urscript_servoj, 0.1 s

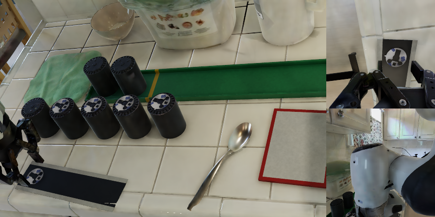R joints 51 41 -3 -110 6 151 140, 411 443 30, -2 -2 -100, 99 -12 -2, 56. Camera 0 -202 708, 60 39 -70, 24 -92 -31
servoj([0.8859, 0.7199, -0.0556, -1.9272, 0.1033, 2.6320, 2.4372])
rq_move(92)

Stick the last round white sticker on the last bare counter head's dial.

servoj([0.8815, 0.7486, -0.0460, -1.9169, 0.1169, 2.6740, 2.4396])
rq_move(94)
